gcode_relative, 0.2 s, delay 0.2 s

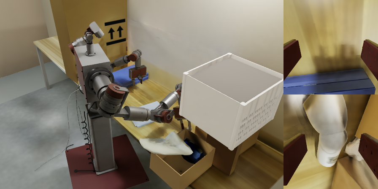R 570 -280 57, 0 -50 -87, 38 -80 46, 60. L 440 355 104, -1 3 -100, -99 -14 1, 69. Camera -259 -1452 1308, 31 76 -56, 93 -38 0

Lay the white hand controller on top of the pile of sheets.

T1 G91 G1 X0.2 Y-4.1 Z-7.1 A0.0 B0.0 C0.0 S52.0
T2 G91 G1 X0.0 Y0.0 Z0.0 A0.0 B0.0 C0.0 S69.9
